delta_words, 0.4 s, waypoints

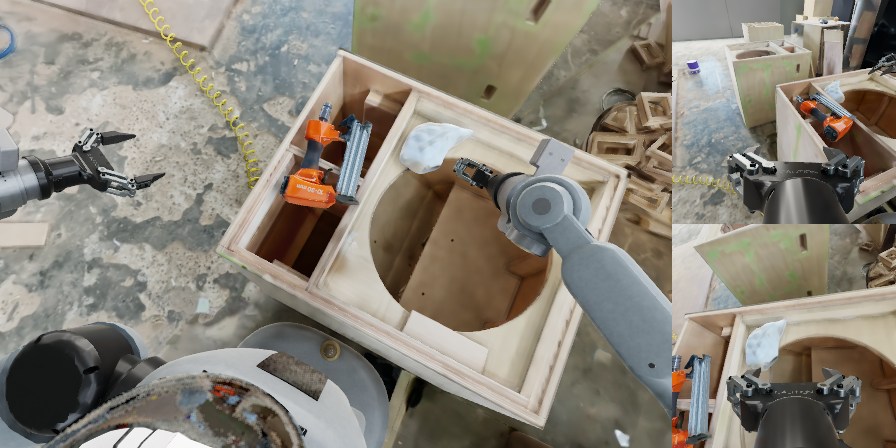R 282 755 339, 2 84 54, 88 24 -41, 100. L -348 674 350, 63 58 52, 64 0 -77, 101. Camera 1605, -1 95 30, 100 1 0

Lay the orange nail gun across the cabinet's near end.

R right 31 up 23 near 48 ccw 7 open 1
